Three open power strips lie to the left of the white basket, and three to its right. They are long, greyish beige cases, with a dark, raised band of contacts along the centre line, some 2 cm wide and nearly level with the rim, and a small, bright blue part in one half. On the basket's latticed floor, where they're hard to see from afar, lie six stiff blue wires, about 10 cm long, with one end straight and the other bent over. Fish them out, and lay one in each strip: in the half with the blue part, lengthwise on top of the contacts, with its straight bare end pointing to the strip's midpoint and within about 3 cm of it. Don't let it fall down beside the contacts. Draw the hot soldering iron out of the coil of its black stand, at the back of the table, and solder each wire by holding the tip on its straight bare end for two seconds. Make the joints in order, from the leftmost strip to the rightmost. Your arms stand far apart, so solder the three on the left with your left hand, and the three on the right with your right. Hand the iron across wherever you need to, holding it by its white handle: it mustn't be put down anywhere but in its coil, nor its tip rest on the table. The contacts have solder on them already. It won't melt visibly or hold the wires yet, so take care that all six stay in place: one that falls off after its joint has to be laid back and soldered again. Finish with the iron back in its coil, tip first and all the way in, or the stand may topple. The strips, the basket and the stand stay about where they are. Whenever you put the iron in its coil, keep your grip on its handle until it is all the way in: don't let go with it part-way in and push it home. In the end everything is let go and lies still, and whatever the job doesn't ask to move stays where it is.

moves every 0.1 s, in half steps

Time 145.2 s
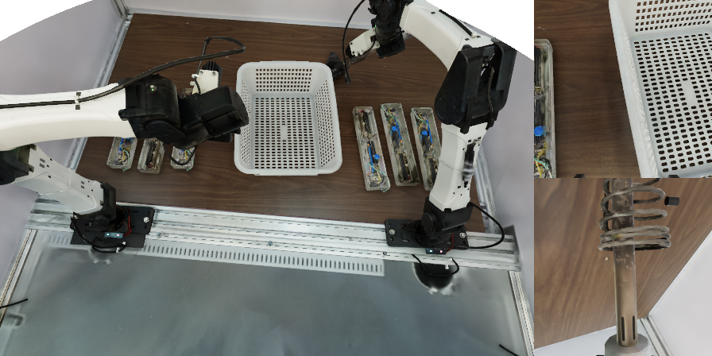C566 R586667424539579547477459588023 L477644346515573567598496482043

R531428494 L573450497538494485500
R529430493 L573446497540494485500
R529424491506502499490 L588440490544496484500
R527424493506502499490 L575450488536498485500
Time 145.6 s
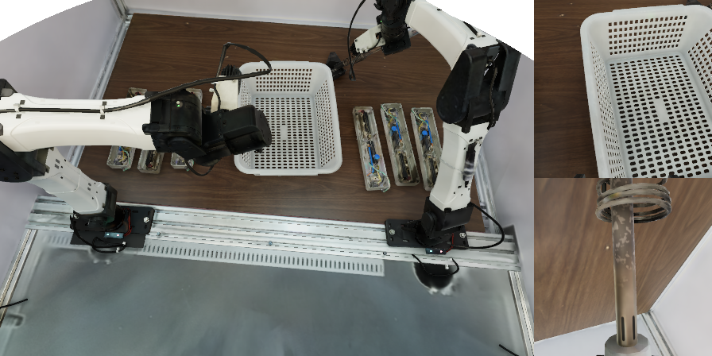C566 R589665424540579546477460589023 L488641344519562576598495480043

R533416492506502499490 L574450491536496485500
R534414488 L574444491540496485500
R530416488506500499490 L577440490540496483500
R536408485506504501490 L572448485536498485500
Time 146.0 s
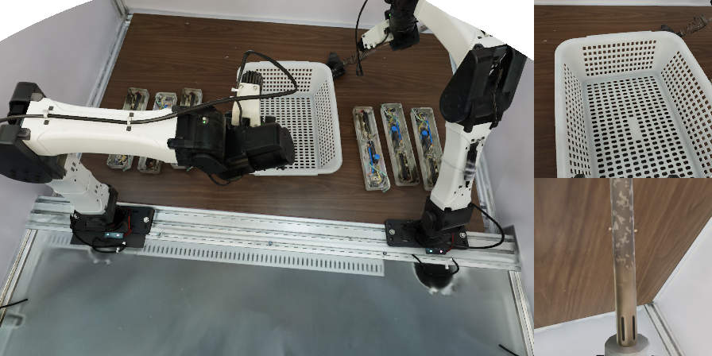C566 R593661423541580544478461590023 L498637342522551583597493478043

R539398481509506502490 L559452487532498488500
R529398470513518514490 L540456495526498489500
R514406457518526523490 L526462495521498492500
R501412449522536533490 L514468497517498495500
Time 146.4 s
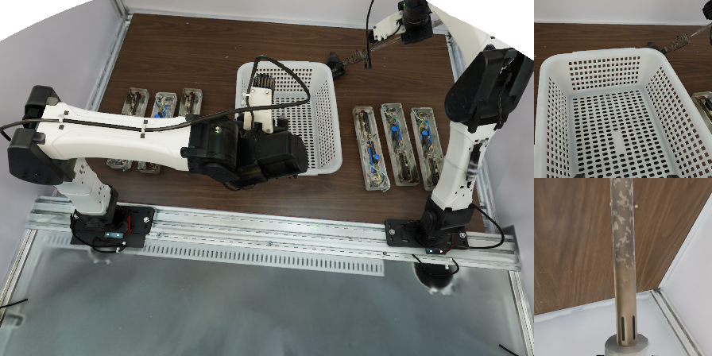C566 R597653420540581543487459590023 L503635341524544586597491477043

R492416447525542538490 L510474498514498497500
R488428443524546540490 L509476496512498498500
R481444442518546541490 L508478497512498498500
R472458444514546542490 L508482497510498498500
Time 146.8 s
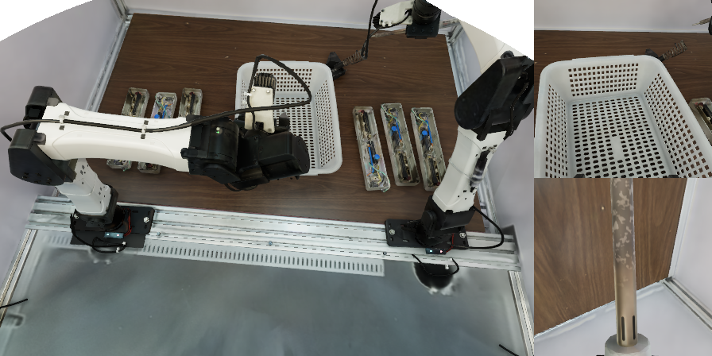C566 R596645415535583543512450586023 L504633341524541588597491477043

R464462446510546545490 L504488497508498499500
R450466448506546546490 L502494500
R440464448505544548490
R428458452505544550490
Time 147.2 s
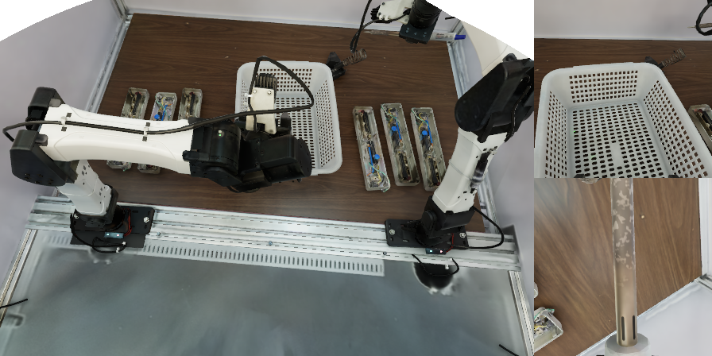C566 R590645409527589537538455581023 L505632341524538589597492478043

R425460457503544550490
R421466457499544551490
R419474460497542551490
R418484460493542550490
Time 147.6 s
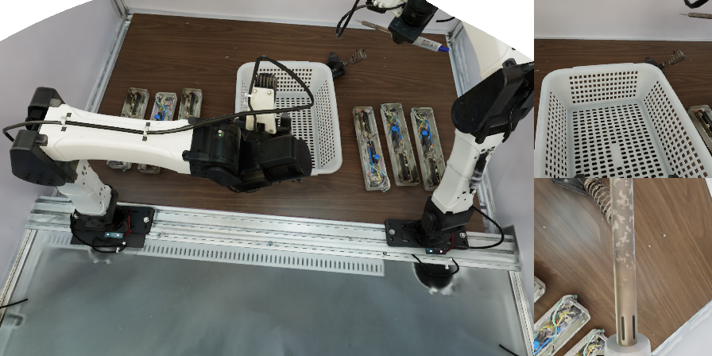C566 R581642405514593533561466572023 L505631341524538589597491478043

R416490462491542550490
R414488463491542550490
R412488465491542550490
R412488465491542550490
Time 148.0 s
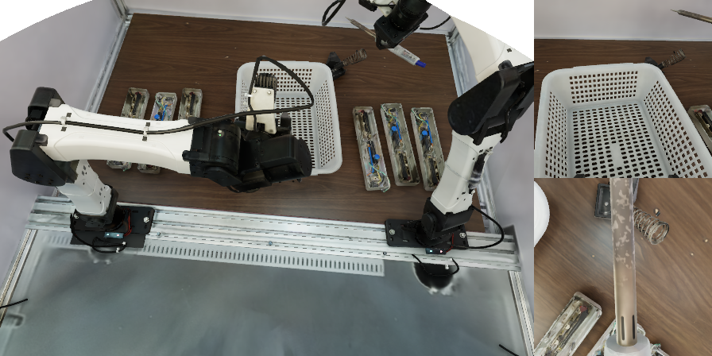C566 R571642401502596528576481562023 L505631341524538589597491478043

R414488463489544549490
R414486463489544549490
R413474467493546548490
R411468468493546548490
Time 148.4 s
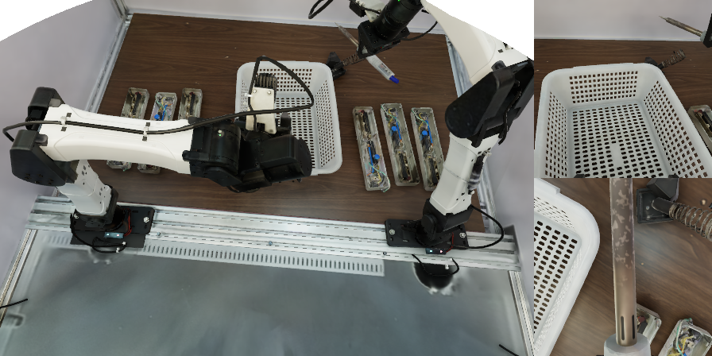C566 R561647397489597520589501546023 L505631341524538589597491478043

R411464468493548548490
R409466468492548546490
R411468468490548547490
R409468470488548545490
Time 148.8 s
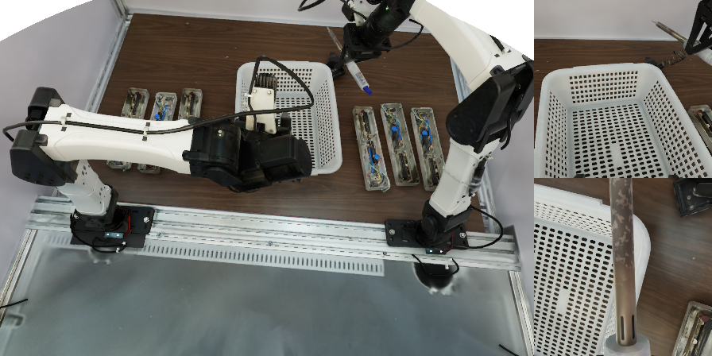C566 R548648391475595516595521523023 L505631341524538589597491478043

R409468472488550545490
R410468474486550543490
R411468471483550542490
R409466472483550542490
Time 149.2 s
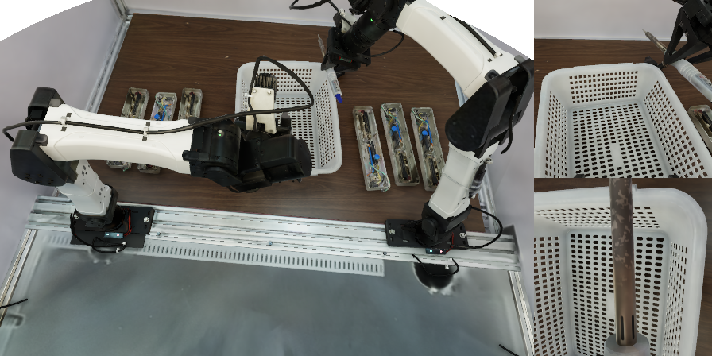C566 R537650387465593513593536499023 L505631341524538589597491478043

R411466471483550542490
R413466471483548540490
R420462476485544539490
R434458484490538534490
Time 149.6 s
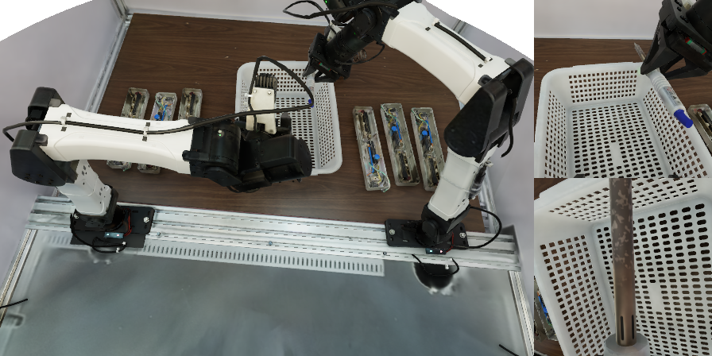C566 R526653382456589512586545476023 L505632341524538589597491478043

R445458488492532532490
R453456490495526527490
R457456489496522525490
R461456489498518523490
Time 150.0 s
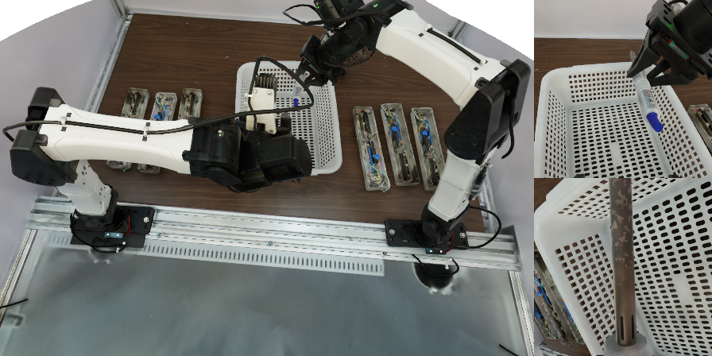C566 R521653381451586513578550462023 L505632341524538589597491478043

R465458486500514520490
R472456489501510518490
R474456491501510518490
R474456491501510518490
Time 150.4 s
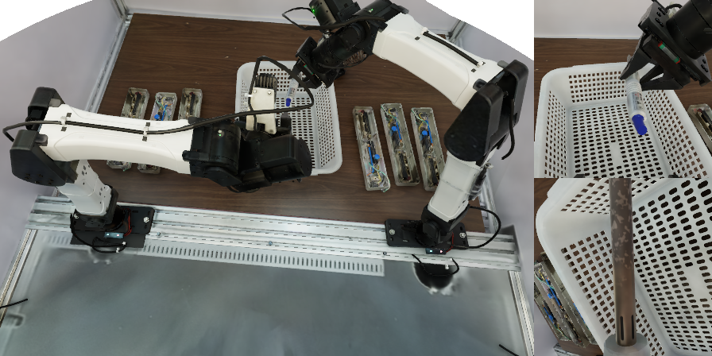C566 R519654380449585514574551456023 L505632341524538589597491478043

R474458489501510518490
R475456488503506516490
R480454489505502515490
R484454493506500513490
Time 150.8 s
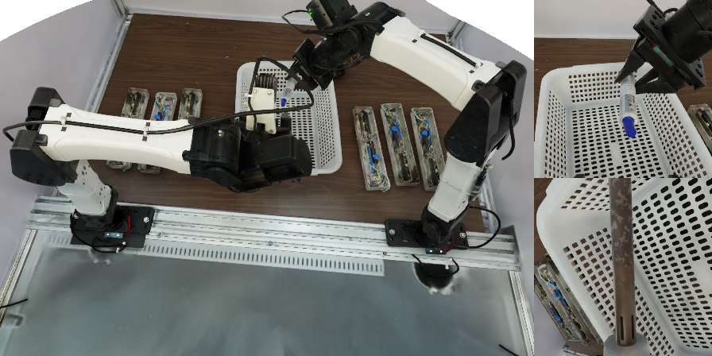C566 R517654380448584514571552453023 L505632341524538589597491478043

R489454494506500513490
R489456494506500511490
R491456494506500511490
R491460494506498509490
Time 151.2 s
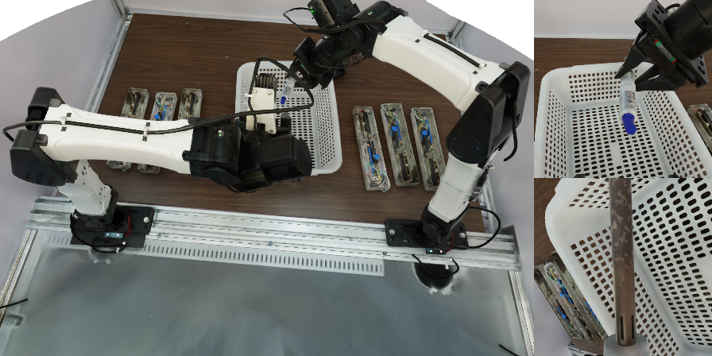C566 R516652380446583515570554452023 L505632341524538589597491478043

R491470496505498507490
R494484499
R494494503
R497498505
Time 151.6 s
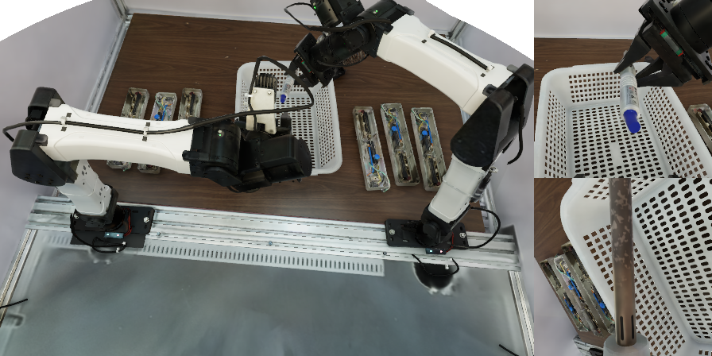C566 R516649378444581516568557454023 L505632341524538589597491478043

R499498504
R499498504
R499498504
R499500504
hold
R500506502
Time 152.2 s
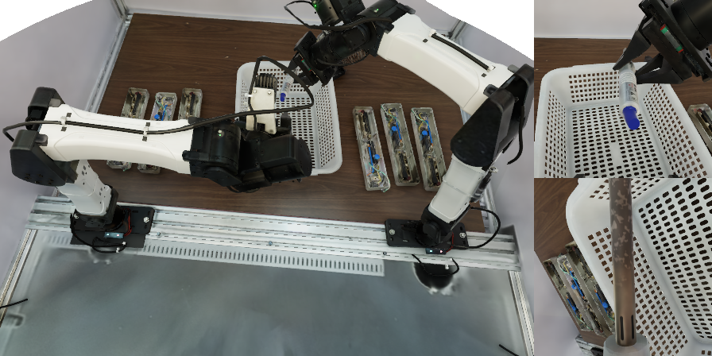C566 R515647379443580517568558455023 L505632341524538589597491478043

R500508502
R500506502
R500506502
R500506502
R500506502
R500508500
R500508500
R500508500
R500508500
R502506500
R502504500
hold
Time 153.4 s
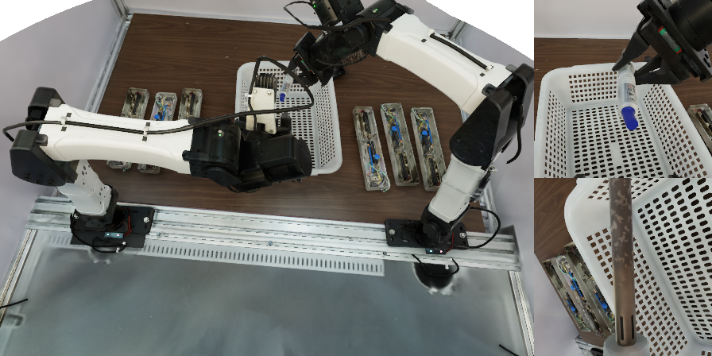C566 R515648379443581517568557454023 L505632341524538589597491478043

hold
L507506517
L514512532504498499500
L523520557
L529532578506498501500
L525530571506498501500
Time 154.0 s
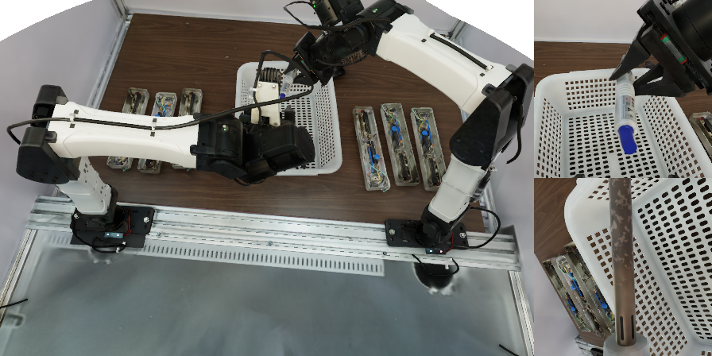C566 R515648379443581517568557454023 L507634348523537590597491479043

L528526564
L528520552
L525518548
L519520549
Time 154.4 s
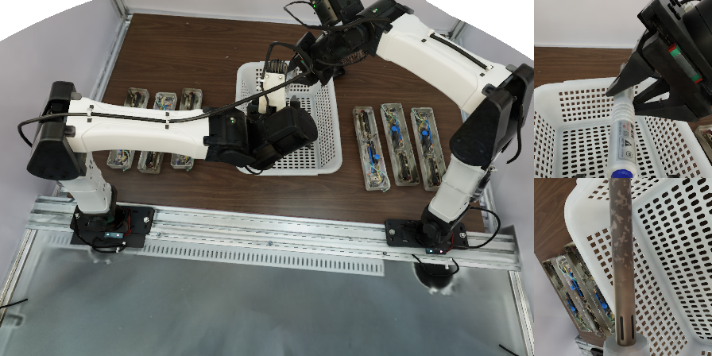C566 R515648379443581517568557454023 L510637355523535591597491479043

L516518544
L514516534
L511516528
L509516527
